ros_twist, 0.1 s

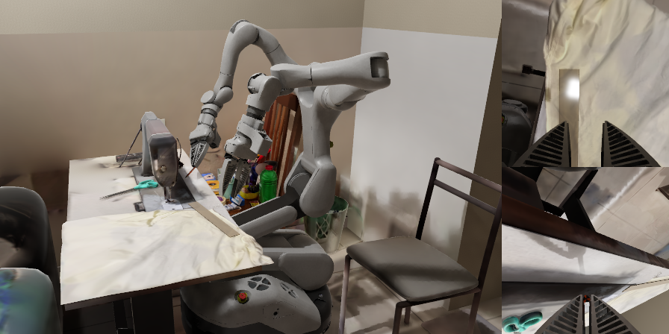R 508 -30 373, 43 70 -57, -66 67 34, 5. L 510 422 435, 37 7 -92, 89 24 38, 35. Camera 875 1622 974, -32 -88 -34, -94 34 0

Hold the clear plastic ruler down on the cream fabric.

right_twist: {linear: {x: -0.019, y: 0.020, z: -0.045}, angular: {x: -0.12, y: -0.27, z: 0.26}}
right_gripper: {position: 0.001}
left_twist: {linear: {x: 0.000, y: 0.000, z: 0.000}, angular: {x: 0.00, y: 0.00, z: 0.00}}
left_gripper: {position: 0.036}
